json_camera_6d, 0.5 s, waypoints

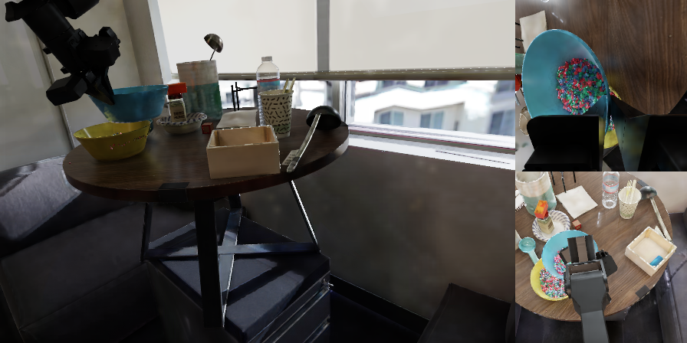R -308 -152 654, 32 64 70, -11 76 -64, 3. Camera 226, -8 -92 -37
{"arm": {"position": [-0.308, -0.152, 0.654], "rotation": [0.941, -0.131, -0.313, -0.107, 0.761, -0.640], "gripper": 0.003}}

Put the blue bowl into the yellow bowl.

{"arm": {"position": [-0.368, -0.125, 0.671], "rotation": [0.940, -0.118, -0.320, -0.119, 0.767, -0.631], "gripper": 0.000}}
